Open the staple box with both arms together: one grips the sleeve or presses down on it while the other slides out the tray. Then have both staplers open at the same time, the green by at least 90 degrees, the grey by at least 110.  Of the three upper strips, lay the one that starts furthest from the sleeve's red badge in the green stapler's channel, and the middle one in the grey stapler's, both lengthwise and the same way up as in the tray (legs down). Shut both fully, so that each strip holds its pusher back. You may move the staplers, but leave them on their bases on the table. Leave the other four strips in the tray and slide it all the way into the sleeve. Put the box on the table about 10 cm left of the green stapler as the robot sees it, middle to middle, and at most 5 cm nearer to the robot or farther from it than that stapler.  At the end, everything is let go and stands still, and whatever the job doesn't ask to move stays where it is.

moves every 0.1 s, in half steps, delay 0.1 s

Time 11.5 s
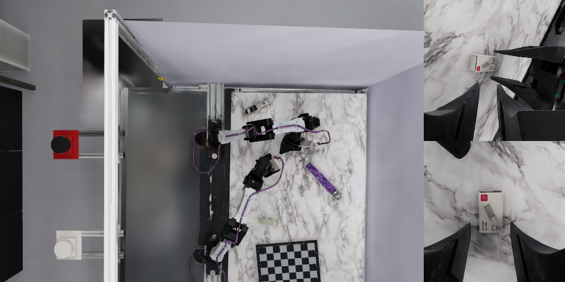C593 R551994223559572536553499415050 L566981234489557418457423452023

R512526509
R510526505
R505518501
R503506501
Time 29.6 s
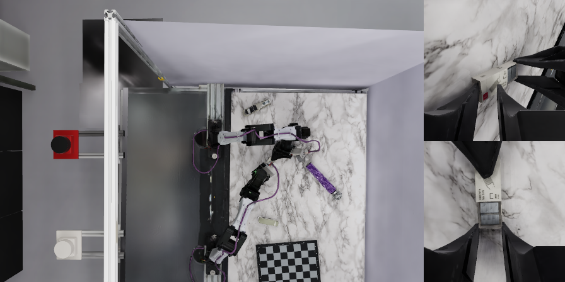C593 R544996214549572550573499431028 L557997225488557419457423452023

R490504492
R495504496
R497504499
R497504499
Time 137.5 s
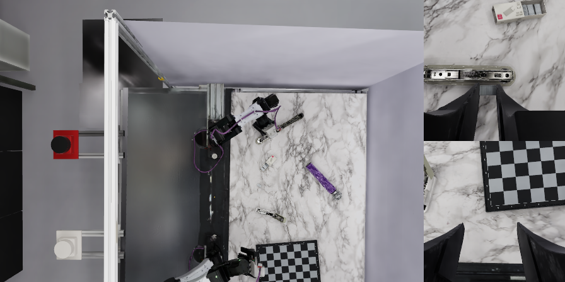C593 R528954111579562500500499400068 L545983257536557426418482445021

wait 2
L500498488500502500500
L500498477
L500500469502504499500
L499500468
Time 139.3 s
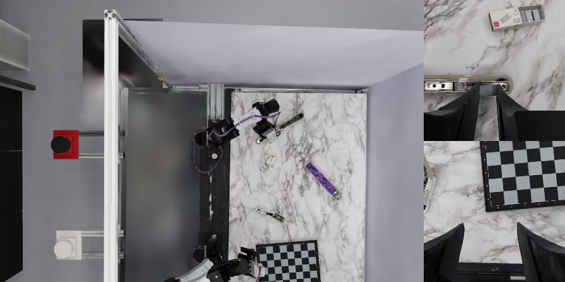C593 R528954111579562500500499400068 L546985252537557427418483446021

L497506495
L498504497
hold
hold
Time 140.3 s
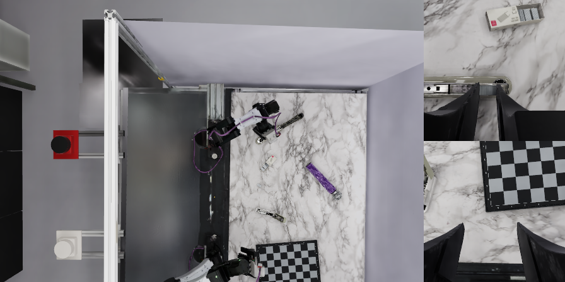C593 R528954111579562500500499400068 L545986251535557426417482447021

L501508502
L501508502
L501508502
L501508502
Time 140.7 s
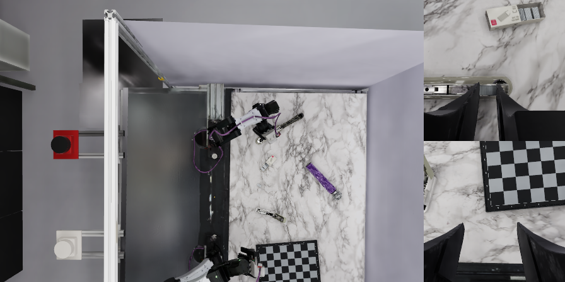C593 R528954111579562500500499400068 L545988251535557426417482447021

L501506502
L501504502
L499504503
L499504503
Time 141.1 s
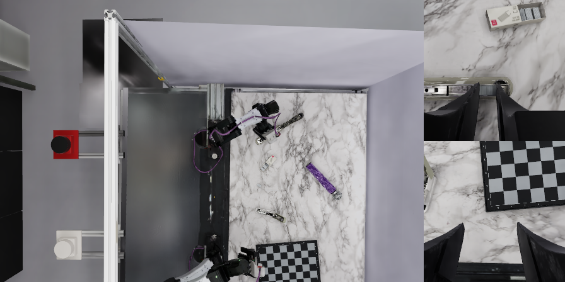C593 R528954111579562500500499400068 L545988251536557426417482447021

L499504503
L498504501
L498504501
L499504503
L498504504
L498504504
L497504502
L499504503
L498504501
L499502503
L498502501
L498502501
L499502503
L498502501
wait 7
L498502501501502502514
L499502503501502502506
hold
hold
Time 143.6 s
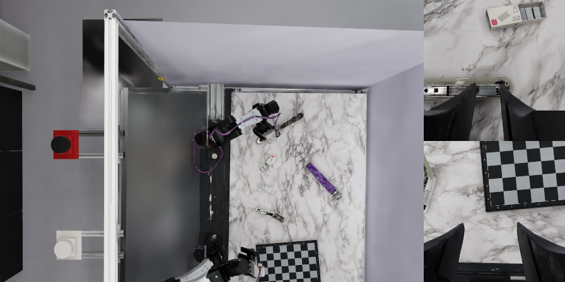C593 R528954111579562500500499400068 L545988251536557426417482447029

hold
hold
hold
hold
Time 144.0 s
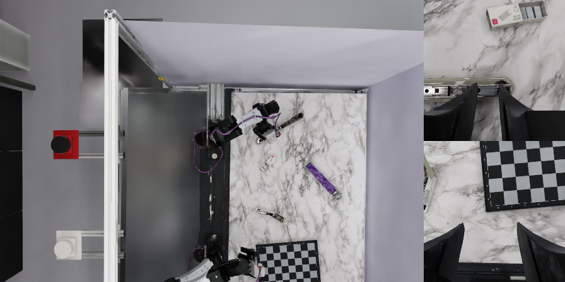C593 R528954111579562500500499400068 L545989251535557426417482447027

hold
L500486500
L500474500
L500452500
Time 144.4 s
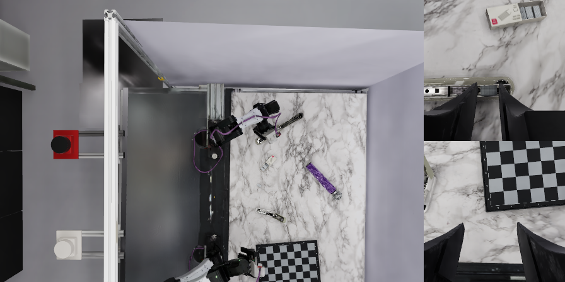C593 R528954111579562500500499400068 L545988251534557426417482447027

L499430498
L499426468498514492500
L501430436496528486500
L497450429495530487500
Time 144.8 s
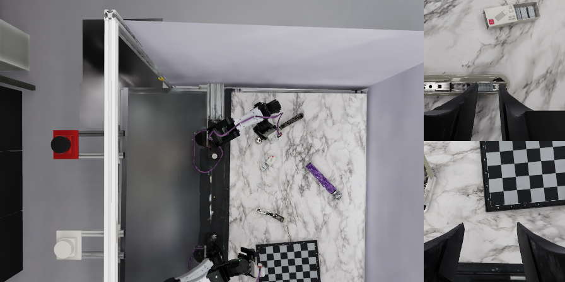C593 R528954111579562500500499400068 L544983251531560426416481449027

L496466419493534485500
L498472419492534484500
L503474428493530481500
L503476419492534479519
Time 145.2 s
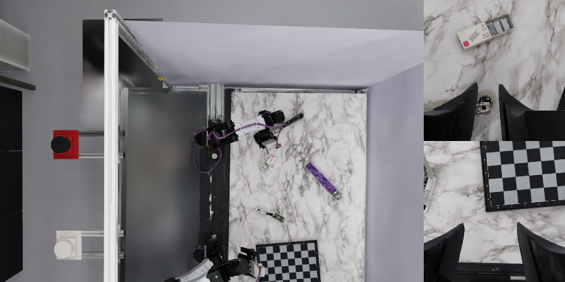C593 R528954111579562500500499400068 L542981239516560422408481466027

L505480415492536479519
L509480425492532479514
L509484418489534478500
L513488417489534478500
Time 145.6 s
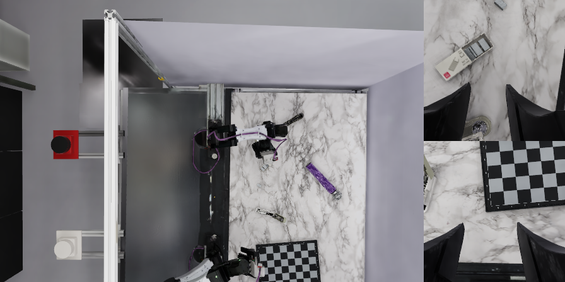C593 R528954111579562500500499400068 L539981226501560420402483487045

L518488424488530479500
L517490415488534479500
L519490414488536479500
L521488422488532479500
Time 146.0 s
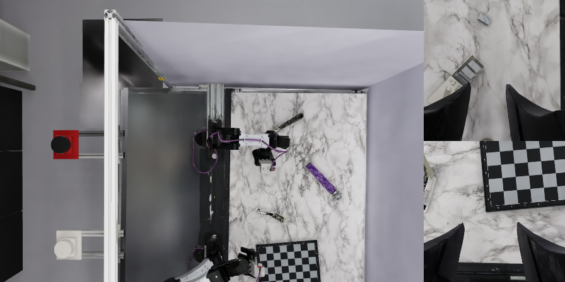C593 R528954111579562500500499400068 L538983217489560421401485502045

L516494414488536479500
L514498415486534480500
L514496422486532480500
L514502426487530482500
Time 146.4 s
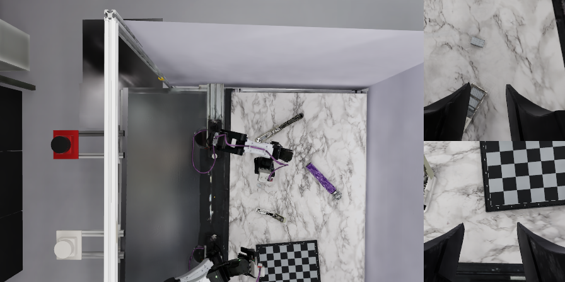C593 R528954111579562500500499400068 L537986205474560425404489524045

L516504437485526483500
L516504441485524483500
L515504447486522485500
L514498454485518486500
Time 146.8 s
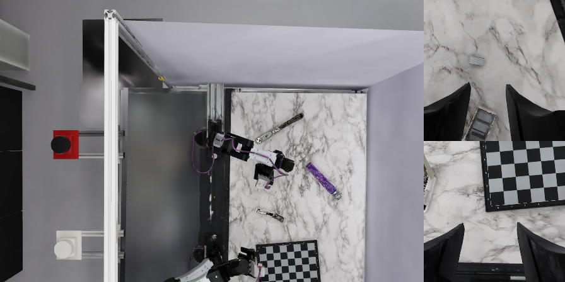C593 R528954111579562500500499400068 L536990198466561428407491537045

L517494462486512488500
L514494466484506489500
L512496469485502490500
L513494471485502490500
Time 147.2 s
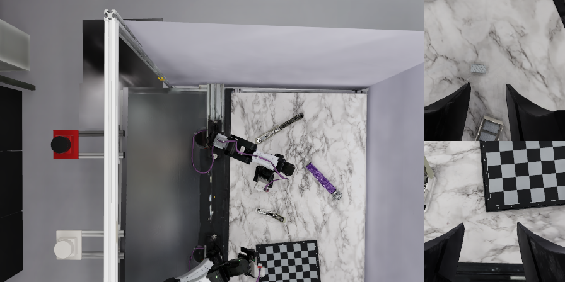C593 R528954111579562500500499400068 L537991196464561430409494541045

L508494474487500494500
L503496477489500497500
L500496477489500497500
L498496478488500500500
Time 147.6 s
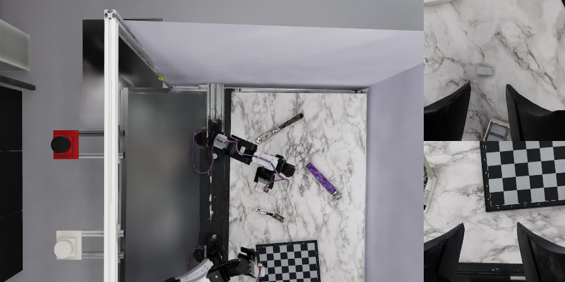C593 R528954111579562500500499400068 L538992195465562429409497542045

L497498479488498500500
L497498479489498502500
L495494480489498502500
L498490480489498502500
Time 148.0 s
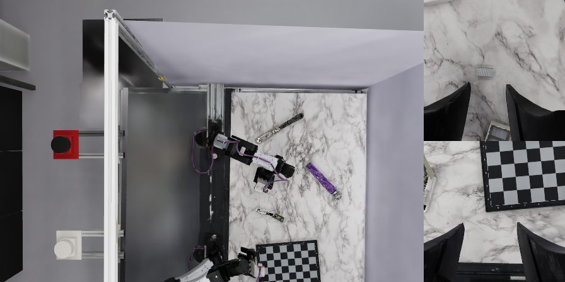C593 R528954111579562500500499400068 L538993194465562429409498542045

L499490482489498502500
L499490482489498502500
L499490482489498502500
L498490485489498502500
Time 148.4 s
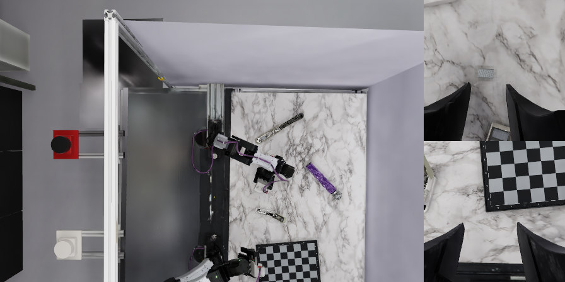C593 R528954111579562500500499400068 L538994193466562429409498542046

L496488486490498503500
L496488489492498502500
L498488492494500501500
L500490496
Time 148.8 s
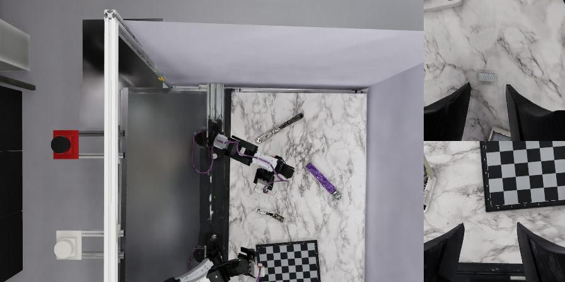C593 R528954111579562500500499400068 L537993192466559427409498541046

L501492497
L502494499
L503494501
L503496501
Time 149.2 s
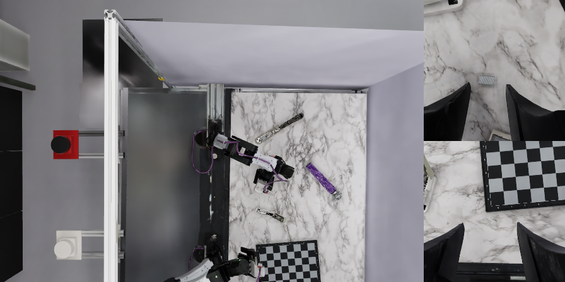C593 R528954111579562500500499400068 L537993192465558426409498541046

L503496501
L503496501
L503496501
L503496501
L503496501
L503496501
L504496500
L504498500
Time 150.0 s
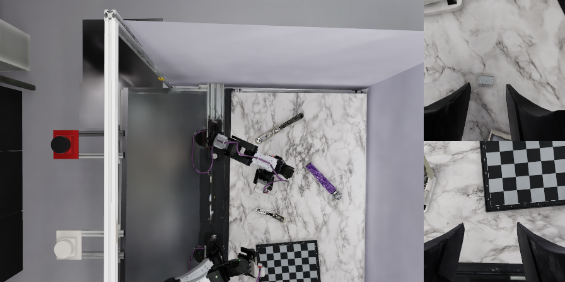C593 R528954111579562500500499400068 L537993192465558426409497541046

hold
hold
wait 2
L499506498500504500500
L499512494500508500500
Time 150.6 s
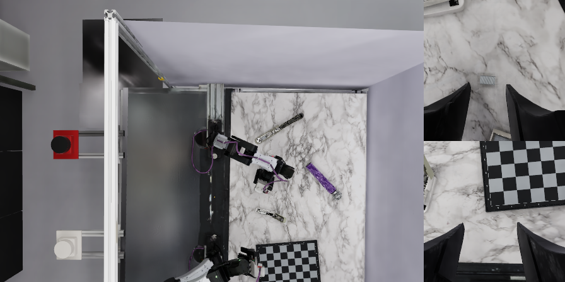C593 R528954111579562500500499400068 L537992192465558426409499542046

L498518489500512500500
L493526488501516502500
L488530491503512505500
L485530498504508507500
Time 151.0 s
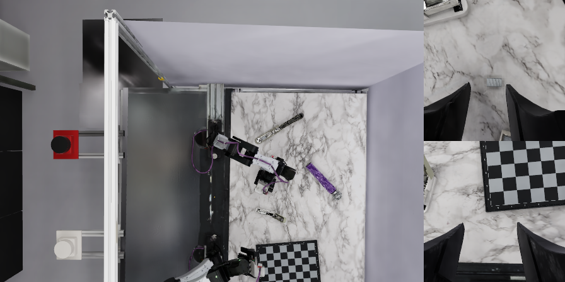C593 R528954111579562500500499400068 L538992189463558427412503547046

L486526499504504507500
L488524500504502507500
L487526498504502507500
L487528498504502507500
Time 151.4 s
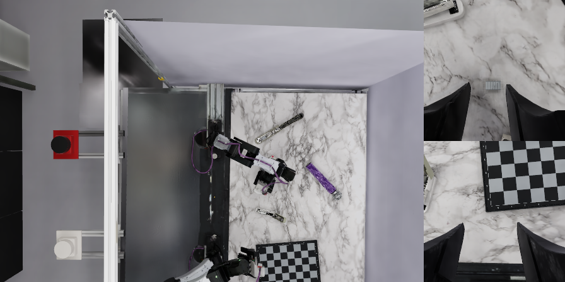C593 R528954111579562500500499400068 L538992189462558428413503548046

L487530498504500507500
L490532499504500507500
L491532501504500507500
L489534502505500509500
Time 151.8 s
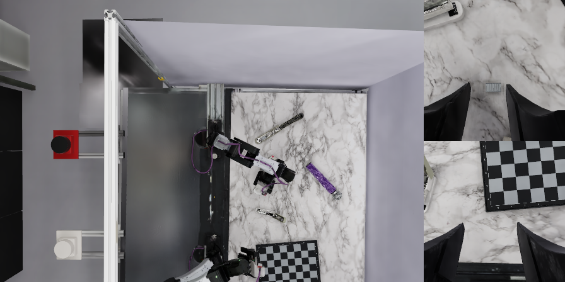C593 R528954111579562500500499400068 L538993188462558428413503549046

L489534502505500509500
L490532503504500507500
L492530502504500507500
L492528502504500507500
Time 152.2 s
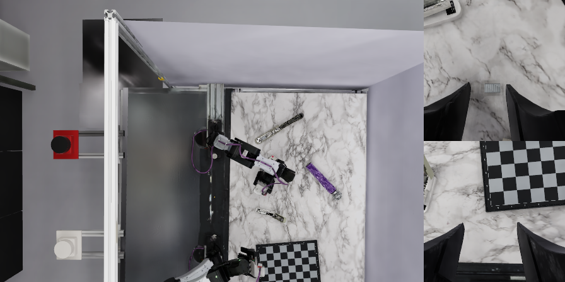C593 R528954111579562500500499400068 L537994188461558428413502549046

L492528502504500507500
L492526502503500505500
L492524502503500505500
L492522502
L492516502
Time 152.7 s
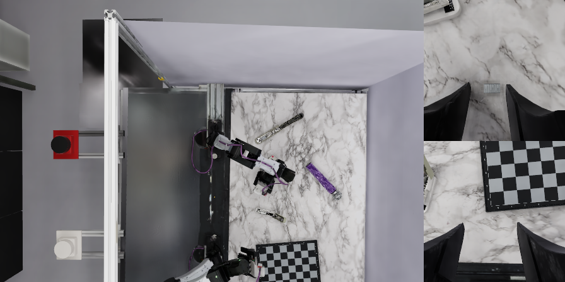C593 R528954111579562500500499400068 L537995188460558429413501549046

L492510502
L494504501
hold
hold
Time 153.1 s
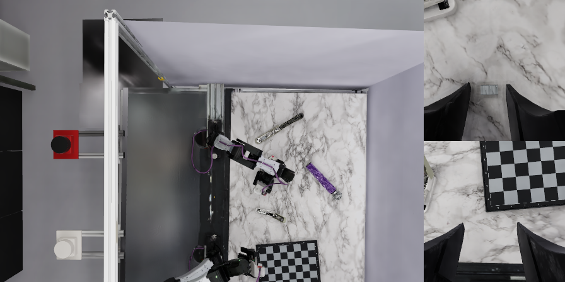C593 R528954111579562500500499400068 L536997188459558429413500550046

hold
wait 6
L501500502500498500470
L501500502500498500470
L500500500500500500479
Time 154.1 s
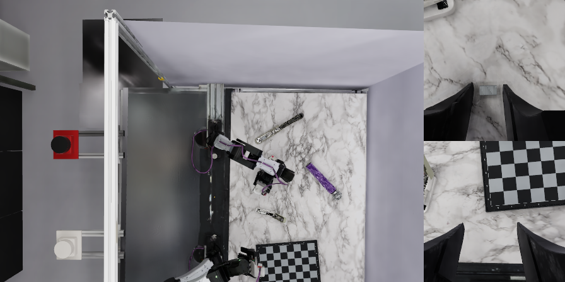C593 R528954111579562500500499400068 L536997189459558429413499549029

L503498501
L503498501502500499495
L503498501502500499495
L503498501502500499506
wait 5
L503488501
L502478499
L505434485501492502500
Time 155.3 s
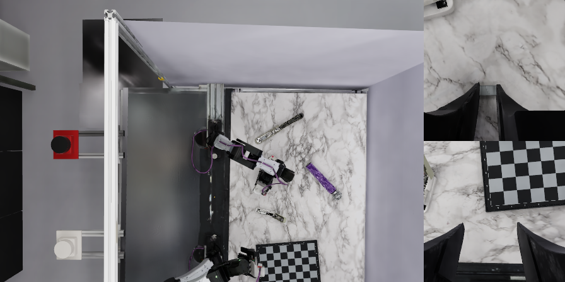C593 R528954111579562500500499400068 L536997189459558430413498549021

L506390471500482504500
L514368433499476505500
L518368405498472508500
L517416396501472513500
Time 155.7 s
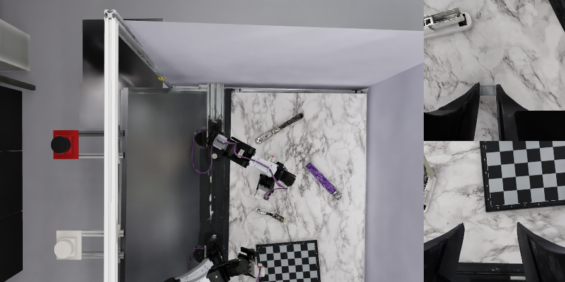C593 R528954111579562500500499400068 L538984183464559428410498543021

L517464399503472517500
L524490411504472514500
L528500427501478509500
L531518439499480505500
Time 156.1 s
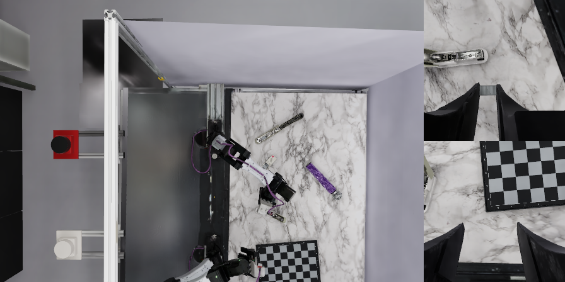C593 R528954111579562500500499400068 L538976170468559426406491534021

L530526452497484502500
L526532459497486499500
L521532462496490498500
L517530466496492498500
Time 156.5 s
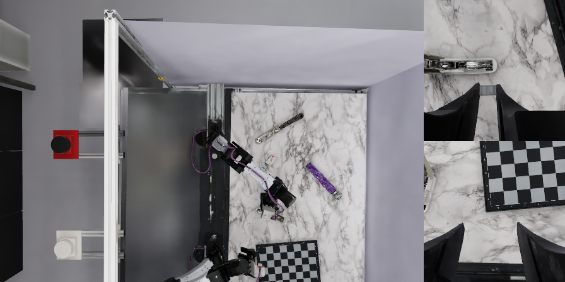C593 R528954111579562500500499400068 L540979164472559424404487526021

L514528473495494499500
L513530478495494499500
L509530480497496499500
L508532479497496499500
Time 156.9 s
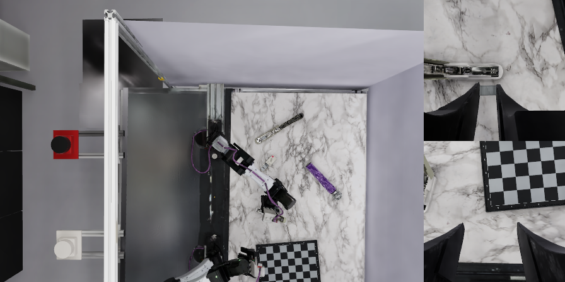C593 R528954111579562500500499400068 L542981161474559423403487522021

L508530479
L508522481
L508516486495498496500
L507512489495500496500
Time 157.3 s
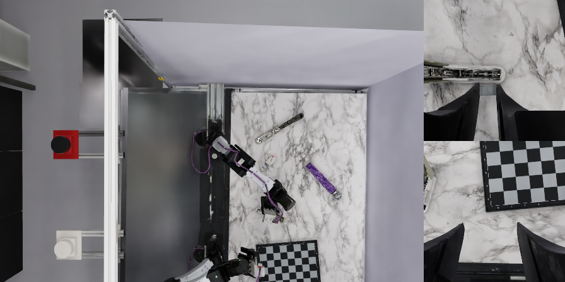C593 R528954111579562500500499400068 L542983159475559423403486521021

L505512490495500496500
L503512493
L503512493
L503512493
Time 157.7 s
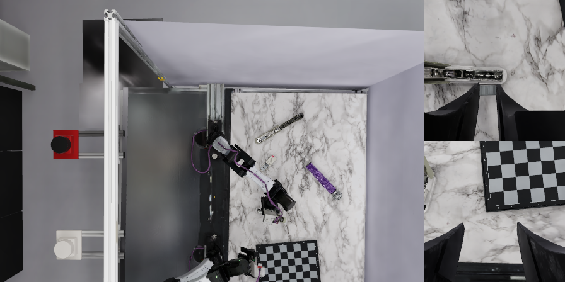C593 R528954111579562500500499400068 L542984159476559423403487520021

L503508493
L502504496
hold
hold
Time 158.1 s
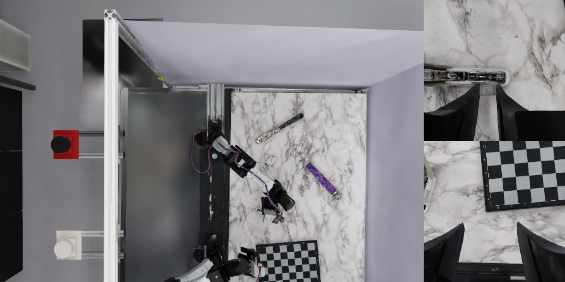C593 R528954111579562500500499400068 L543985158477558422403488520021

hold
L490502492
L486502485499504503500
L483502480
L485502479
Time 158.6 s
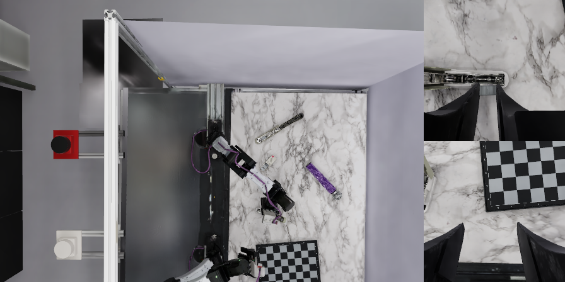C593 R528954111579562500500499400068 L541986157475558423403488522021

L492498484
L500500488
L503506493
L504512495
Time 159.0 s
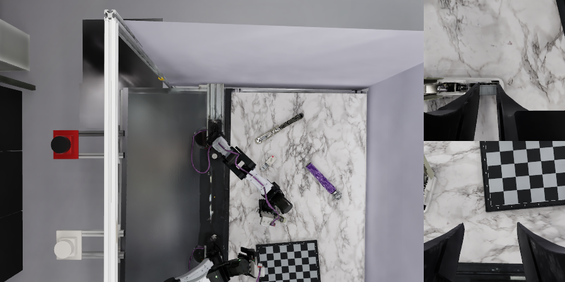C593 R528954111579562500500499400068 L540986155474558422403487523021

L502516499
L502512499
L502506499
hold
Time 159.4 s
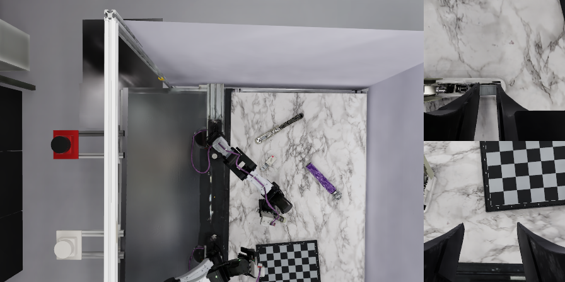C593 R528954111579562500500499400068 L540988155474558422403487522021

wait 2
L502502499
L502504499
L502506499
L500508500
